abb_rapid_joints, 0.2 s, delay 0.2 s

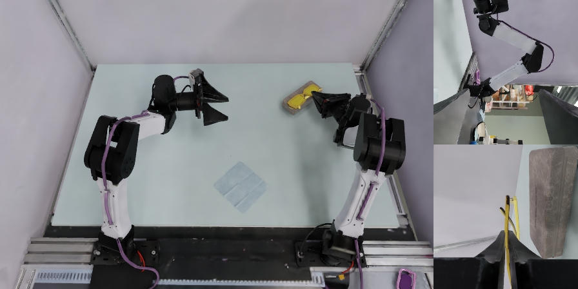R joints -15 126 61 53 -31 86, 542 -326 90, 94 28 -18, -18 -3 -98, 4. L joints -17 119 72 45 68 -89, 394 8 208, 9 -100 -1, 1 -1 100, 87. Camera -166 4 944, 50 3 -86, 1 -100 -2
T_ROB_R: MoveAbsJ [-14.8,125.9,60.8,53.4,-30.5,85.6], vmax, fine, tool0;
T_ROB_R: g_MoveTo 4.1;
T_ROB_L: MoveAbsJ [-17.1,119.2,71.9,44.7,67.7,-88.9], vmax, fine, tool0;
T_ROB_L: g_MoveTo 86.8;

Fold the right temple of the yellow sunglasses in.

T_ROB_R: MoveAbsJ [-14.6,127.9,63.7,52.4,-30.3,85.7], vmax, fine, tool0;
T_ROB_R: g_MoveTo 0.0;
